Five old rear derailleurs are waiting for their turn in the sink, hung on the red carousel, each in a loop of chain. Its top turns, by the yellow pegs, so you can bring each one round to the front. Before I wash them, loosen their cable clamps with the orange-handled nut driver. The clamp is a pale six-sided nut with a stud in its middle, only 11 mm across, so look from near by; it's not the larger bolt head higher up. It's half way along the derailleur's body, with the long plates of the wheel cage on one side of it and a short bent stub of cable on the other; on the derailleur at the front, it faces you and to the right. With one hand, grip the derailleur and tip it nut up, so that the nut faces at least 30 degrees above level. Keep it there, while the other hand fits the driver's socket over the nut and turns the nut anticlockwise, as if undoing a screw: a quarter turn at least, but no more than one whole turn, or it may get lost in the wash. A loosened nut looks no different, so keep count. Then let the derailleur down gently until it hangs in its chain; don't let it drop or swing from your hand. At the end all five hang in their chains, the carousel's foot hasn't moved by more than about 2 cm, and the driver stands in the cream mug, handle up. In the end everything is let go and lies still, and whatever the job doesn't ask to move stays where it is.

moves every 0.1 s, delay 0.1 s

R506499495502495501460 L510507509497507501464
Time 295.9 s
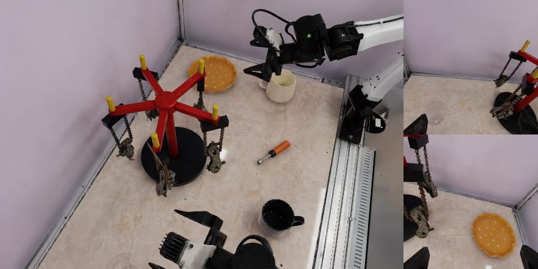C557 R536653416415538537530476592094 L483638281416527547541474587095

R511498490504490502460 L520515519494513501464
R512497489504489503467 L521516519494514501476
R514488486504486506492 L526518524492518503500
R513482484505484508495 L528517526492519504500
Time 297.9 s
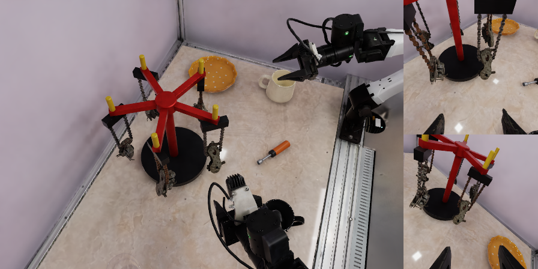C557 R555652401403524490480458589048 L516665312467549581592500538059

R516496482505483503500 L528510526496520505500
R518497480506482503500 L529507528497521505500
R515500482505484502500 L525502526498519505500
R517500481505484503500 L527503528498520505500
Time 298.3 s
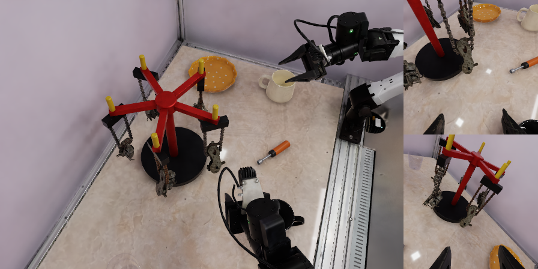C557 R559650398405522478470453583048 L524673318481556581598503521059

R519500479506482503500 L528504529498521505500
R516500483505485502500 L525502525499519505500
R518498482505483503500 L527507527497521504500
R519498480505482503500 L527509528496522504500
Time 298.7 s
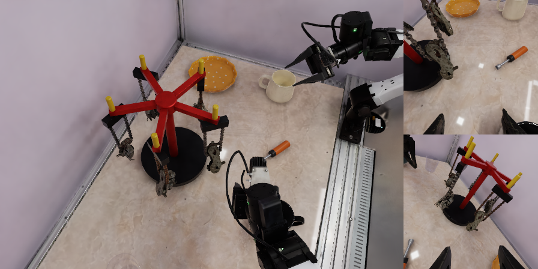C557 R563650394408520467461448576048 L530678326493560580600506504059

R517498483505484503500 L523503525497519504500
R519498481505483503500 L526509527496521503500
R521498480506482503500 L527513526494523503500
R518497483505485503500 L523509523496520503500
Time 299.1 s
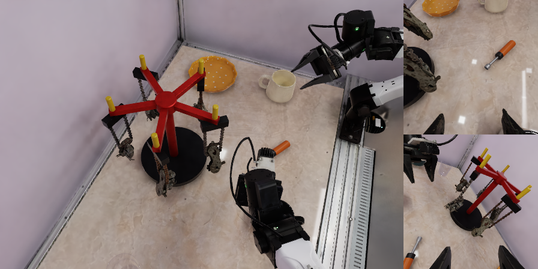C557 R568650391413520456453444568048 L536682333505564577599508488059

R520496482505483503500 L525513524494522502500
R521493481505482504500 L527516523493523502500
R518492484504484504500 L523509521495520502500
R520488482505483505500 L525515523494522502500
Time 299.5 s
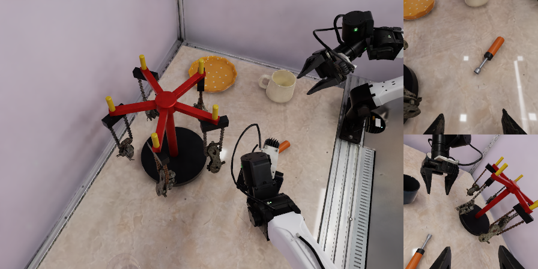C557 R572652387419522446445441558048 L541687342516569570595508470059

R522485481505482506500 L527518521492523502500
R519485484504484506500 L523511519495520501500
R521486482505483506500 L526516520493522501500
R523489481505482505500 L528519517491523501500
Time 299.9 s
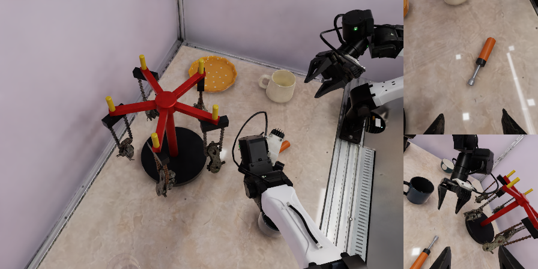C557 R576651383426522436440436548048 L546692351526574562588508454059

R520488484504484504500 L524513516493520500500
R515489488502488503500 L525517514492521500500
R510492491501492502500 L525518508491520499500
R507493494500495501500 L523514512492520500500
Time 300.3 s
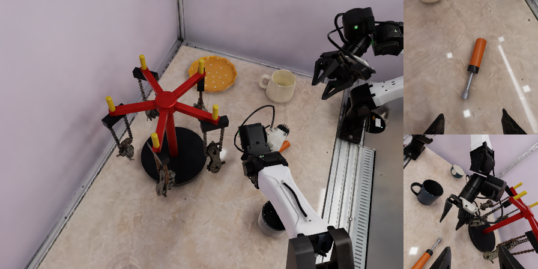C557 R579650381432523430437432538048 L550697358534578552580506440059

R505492495499496501500 L521511505494516499500
R505492495499496501500 L521511499493514498500
R504492495499496501500 L519508498494513498500
R503494496 L517505503495512498500
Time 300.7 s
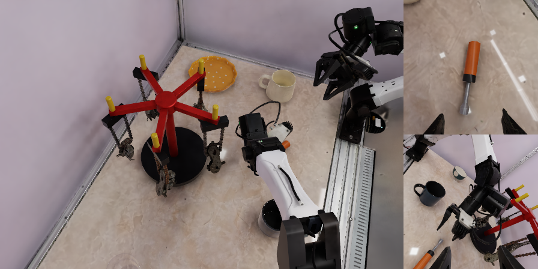C557 R580649380434523428437432537048 L554701363538582544571504430059

R501497498 L516507502495511498500
L516508498494510498500
L516506497495510498500
L515505497495509497500
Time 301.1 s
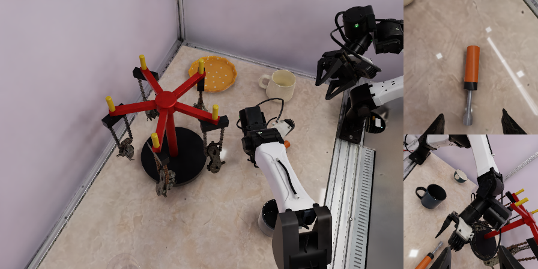C557 R581648379436522427436432536048 L556703366540583539566503425059

L515505498495509497500
L514504496496508497500
L513504494496507497500
L513502491496505497500
